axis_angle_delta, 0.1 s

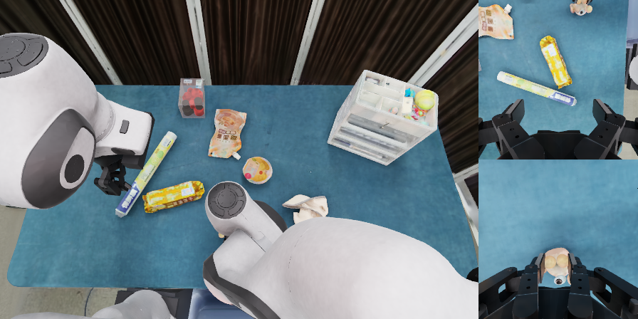R 266 41 62, -1 0 -100, -100 3 1, 29. L 331 255 325, 1 1 -100, -100 -1 -1, 85. Camera 162 7 861, 36 4 -93, 12 -99 0

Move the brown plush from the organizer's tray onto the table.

right position: -0.1 -0.1 0.1; rotation: 0.27 -0.88 0.38 0.3; gripper: 0.0
